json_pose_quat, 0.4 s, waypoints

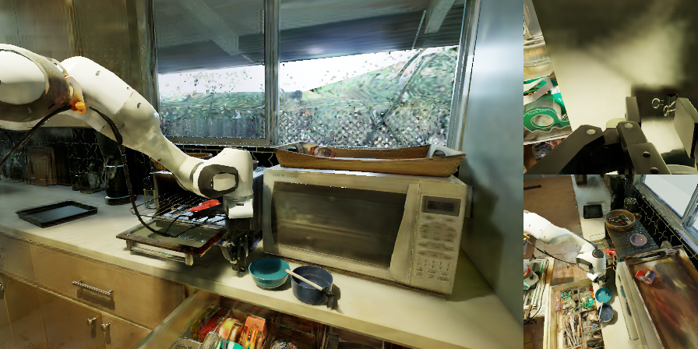R 617 -188 30, -2 0 -100, 99 -10 -2, 30. Camera 37 -594 433, 86 48 -18, 49 -87 0
{"arm": {"position": [0.617, -0.188, 0.030], "rotation": [0.006, -0.742, -0.670, 0.006], "gripper": 0.030}}

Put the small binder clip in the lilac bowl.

{"arm": {"position": [0.625, -0.190, 0.012], "rotation": [-0.001, -0.751, -0.660, 0.001]}}
